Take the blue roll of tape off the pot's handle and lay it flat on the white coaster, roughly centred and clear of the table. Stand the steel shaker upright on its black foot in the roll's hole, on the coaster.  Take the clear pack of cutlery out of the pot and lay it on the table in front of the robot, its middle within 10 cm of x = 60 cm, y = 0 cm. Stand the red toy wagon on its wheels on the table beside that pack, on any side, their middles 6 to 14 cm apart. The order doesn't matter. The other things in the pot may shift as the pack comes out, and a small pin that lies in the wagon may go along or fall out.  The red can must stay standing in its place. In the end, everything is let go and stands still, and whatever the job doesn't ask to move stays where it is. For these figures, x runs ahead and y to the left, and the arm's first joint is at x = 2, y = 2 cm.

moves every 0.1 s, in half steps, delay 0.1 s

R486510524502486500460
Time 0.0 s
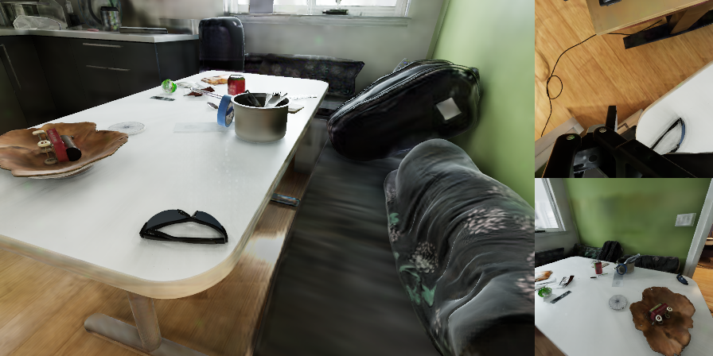C530 R437499308492597475444516581088e341396272

R470522548506474503460
R469522552506472503461
R459528562508466503471
R456528568510462504481
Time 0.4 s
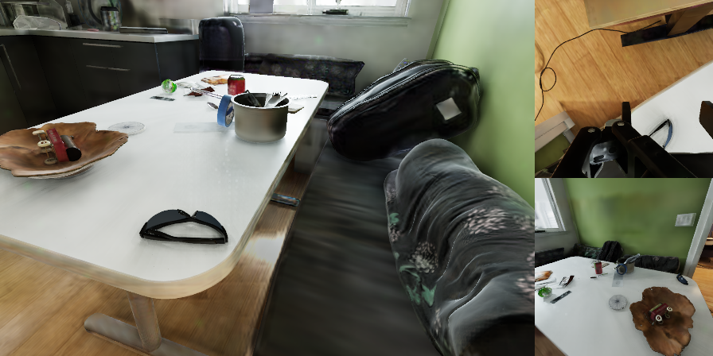C530 R434502314493597475436515575061e342396271

R462524557510466504491
R460524560510464504500
R457526564512462504500
R463522555510468502500
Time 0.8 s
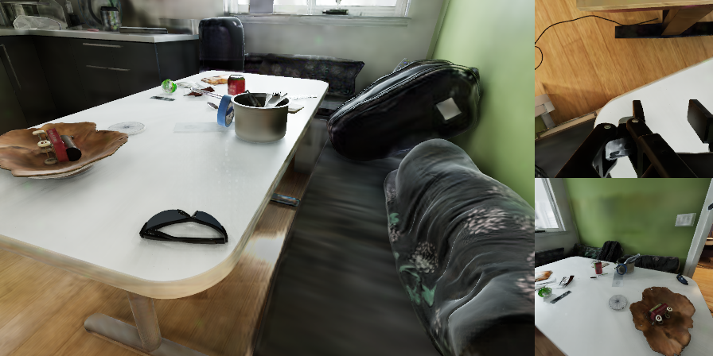C530 R428506323496597477423512563046e342396271

R458524560510464502500
R455526565512462504500
R460522556510466504500
R460526560510464504500
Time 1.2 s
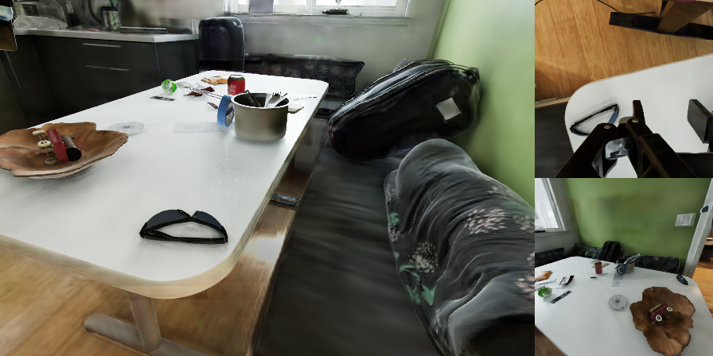C530 R423510332498598480413509549046e343396271

R459530566510462504500
R464526557509468506500
R462530561509464506500
R459530566509462506500
